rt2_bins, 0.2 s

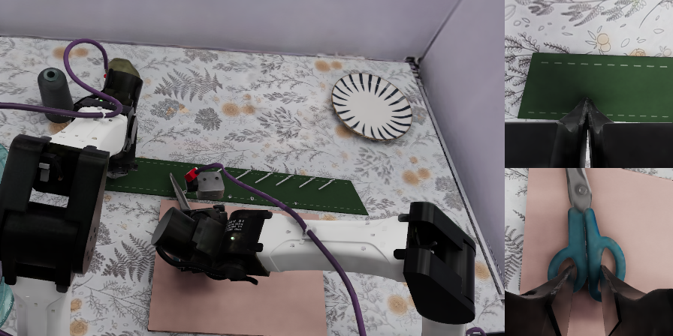R 238 72 33, 62 3 -79, 7 -100 2, 28. L 409 215 20, 40 -3 -92, -9 -100 -1, 0. Camera -112 203 858, 52 -25 -82, -13 -97 22

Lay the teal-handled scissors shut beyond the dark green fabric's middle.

0 128 128 128 128 127 128 255 128 128 128 128 128 128 255
